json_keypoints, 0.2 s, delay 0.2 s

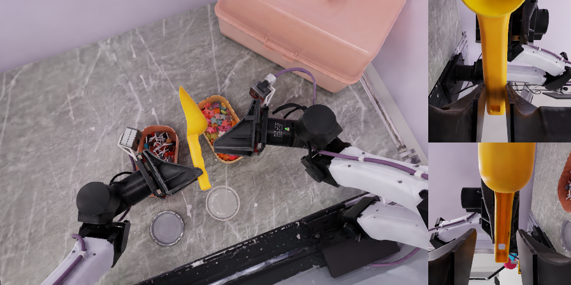R 268 -58 199, 45 89 -2, 2 -3 -100, 46. L 233 10 190, 20 -98 -2, 1 -2 100, 22. Camera 146 -8 752, 23 -7 -97, -35 -94 -1
{"right": {"points": [214.5, -165.0, 201.7, 267.6, -56.6, 232.1, 268.6, -58.6, 166.3]}, "left": {"points": [208.3, 127.3, 192.7, 233.0, 9.4, 211.2, 232.8, 10.3, 169.2]}}

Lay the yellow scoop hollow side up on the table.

{"right": {"points": [206.0, -221.9, 226.8, 259.7, -109.6, 224.8, 263.2, -132.0, 162.3]}, "left": {"points": [201.5, 101.4, 203.1, 218.0, -17.2, 190.3, 221.1, -13.0, 171.0]}}
